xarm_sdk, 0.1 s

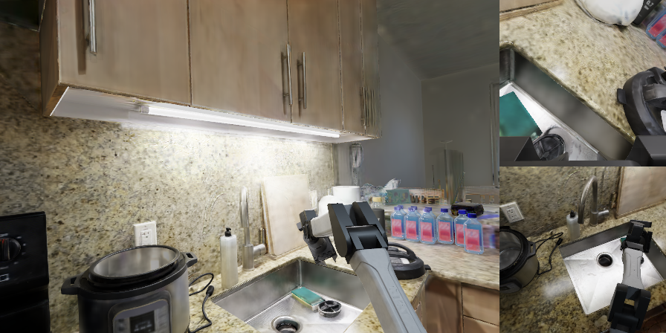R 409 -462 206, 20 -83 -53, -78 -46 43, 34. Camera -46 402 576, 71 -71 1, -71 -71 -4
arm.set_servo_cartesian([408.7, -462.1, 205.8, 140.9, -47.0, -28.5])
arm.set_gripper_position(392)

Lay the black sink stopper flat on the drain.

arm.set_servo_cartesian([406.3, -438.1, 147.5, 159.6, -43.1, -47.4])
